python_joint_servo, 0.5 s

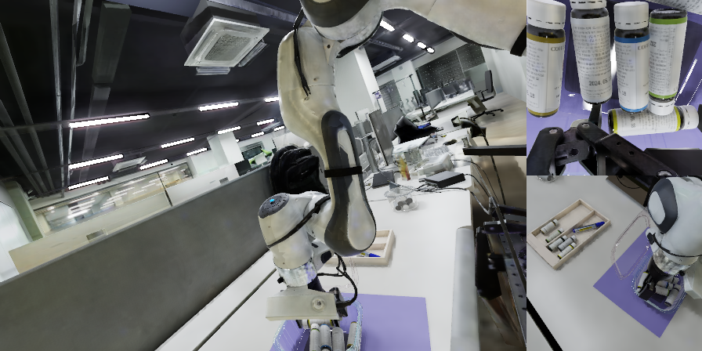R joints 5 32 6 -132 -56 166 130, 501 123 12, 17 -13 -98, 91 40 10, 83. Camera 138 466 434, 71 -70 -6, -67 -64 -38
arm.servo_j([0.090, 0.563, 0.103, -2.296, -0.983, 2.906, 2.274])
arm.gripper.move(0.083)

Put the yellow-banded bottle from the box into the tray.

arm.servo_j([0.090, 0.573, 0.103, -2.286, -0.984, 2.905, 2.274])
